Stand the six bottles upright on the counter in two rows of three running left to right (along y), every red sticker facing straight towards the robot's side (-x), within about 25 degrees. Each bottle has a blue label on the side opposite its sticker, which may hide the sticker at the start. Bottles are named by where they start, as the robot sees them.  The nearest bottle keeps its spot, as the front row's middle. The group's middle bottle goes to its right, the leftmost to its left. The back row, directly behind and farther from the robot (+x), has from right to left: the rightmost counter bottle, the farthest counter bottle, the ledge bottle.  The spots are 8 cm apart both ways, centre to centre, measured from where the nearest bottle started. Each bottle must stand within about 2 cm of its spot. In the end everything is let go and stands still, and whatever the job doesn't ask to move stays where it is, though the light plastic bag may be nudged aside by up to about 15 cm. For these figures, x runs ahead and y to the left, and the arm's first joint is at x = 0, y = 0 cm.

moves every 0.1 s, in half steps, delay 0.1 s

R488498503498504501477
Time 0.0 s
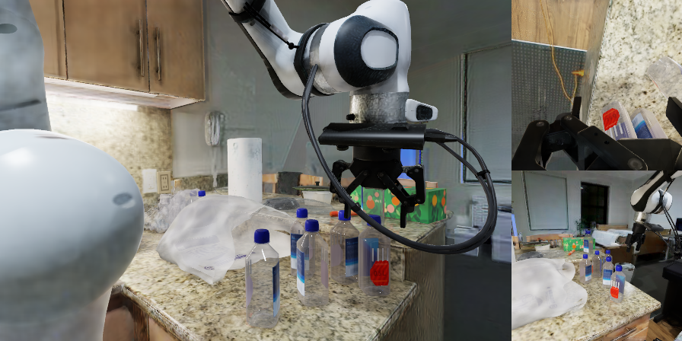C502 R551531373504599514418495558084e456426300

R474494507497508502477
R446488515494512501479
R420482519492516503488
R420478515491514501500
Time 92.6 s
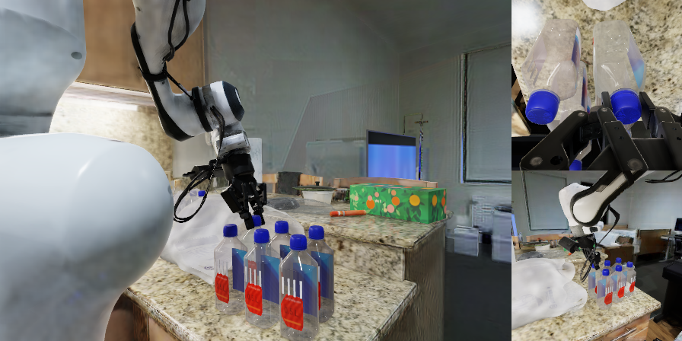C502 R498541414526594476568500573031e456428323

R496500498
R496498498
R496498498
R496498498
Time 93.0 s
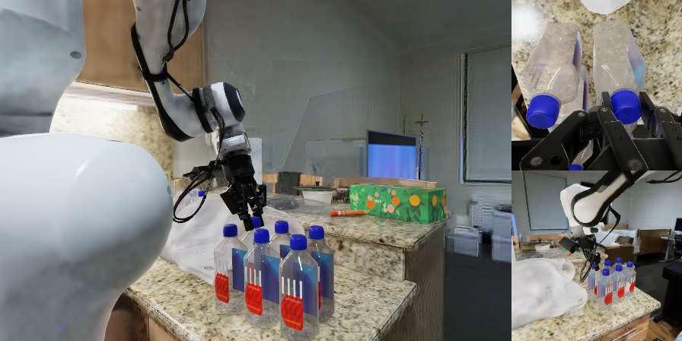C502 R498541414525594477568500573031e456428323

hold
hold
hold
hold
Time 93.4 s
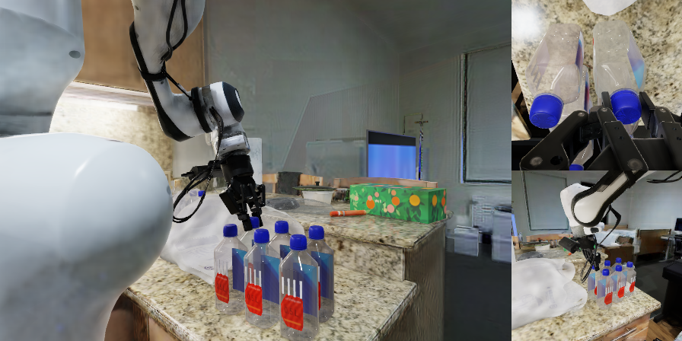C502 R498541414525594477567500574031e456428322

hold
R503498501500500500530
R503498501500500500530
R501500502500500500530
R501500502500500500524
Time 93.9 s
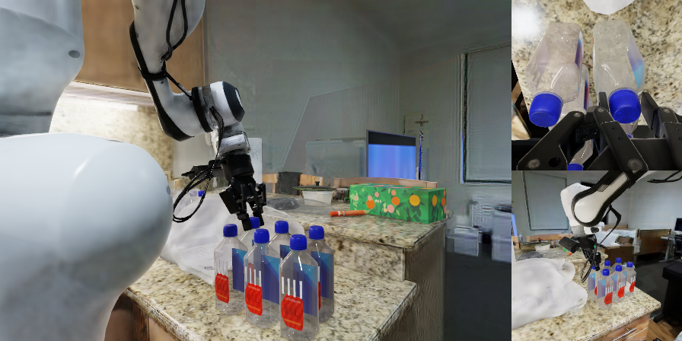C502 R498541414525594477567500574045e456428322

R501500502500500500516
R500500500500500500507
hold
hold
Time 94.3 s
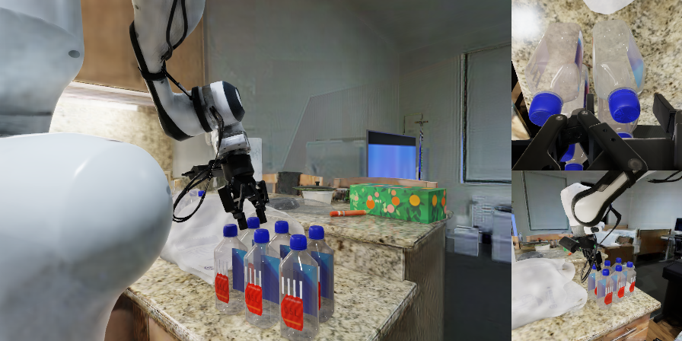C502 R498541414525594477567500574061e456428322

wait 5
R498484504500500500524
R494468506500500500524
R489430512500500500521
R483394515497500499513
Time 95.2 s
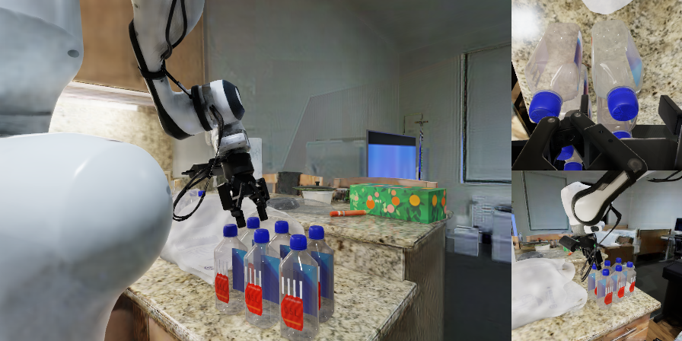C502 R498539415525594478567499574080e455428321

R478378514
R475378513
R479406508
R484432505
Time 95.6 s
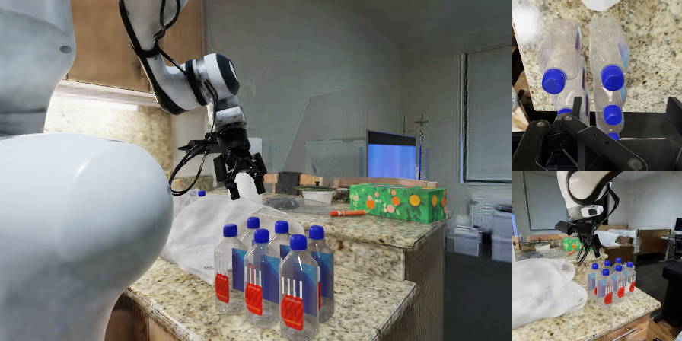C502 R495521417526594479566498575084e454427317

R491464501494502501500
R496484500494502501500
R496494498494502501500
R496496498494502501500
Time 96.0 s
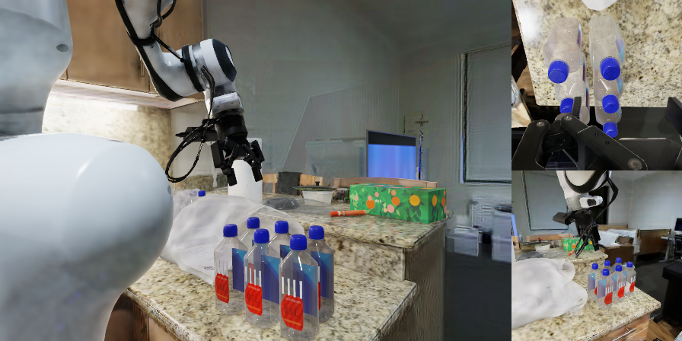C502 R495517418526595480566498575084e453427316

R496496498494504501500
R496496498494504501500
hold
R498500504
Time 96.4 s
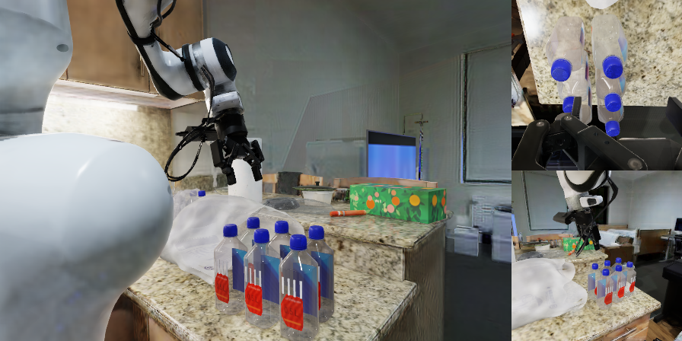C502 R494517417525594478567500574084e453427317

R499502506
R500504504
hold
hold
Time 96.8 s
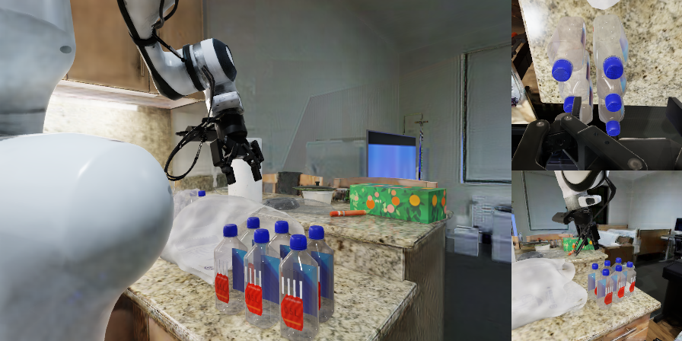C502 R494517418524594477567501574084e454427318

hold
hold
hold
hold
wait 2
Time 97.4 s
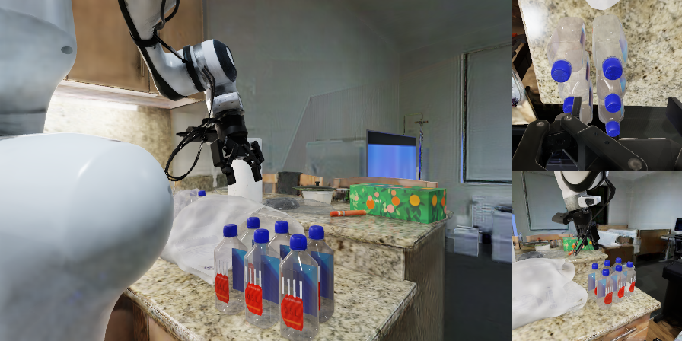C502 R494517418524594477567501574084e454427318

hold
hold
hold
hold
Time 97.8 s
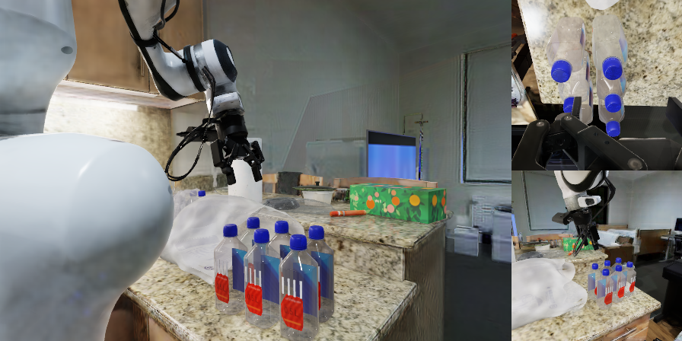C502 R494517418524594477568501574084e454427318

hold
hold
hold
hold
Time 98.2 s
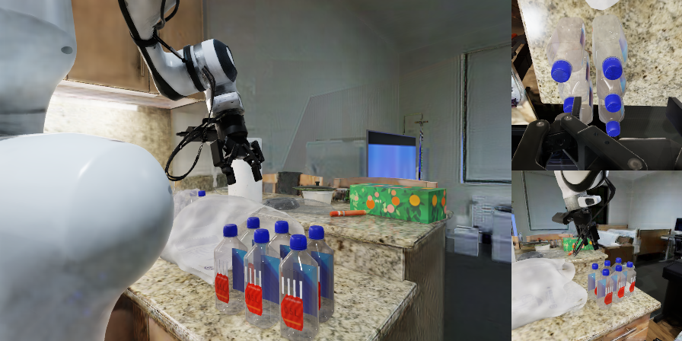C502 R494517418524594477568501574084e454427318

done
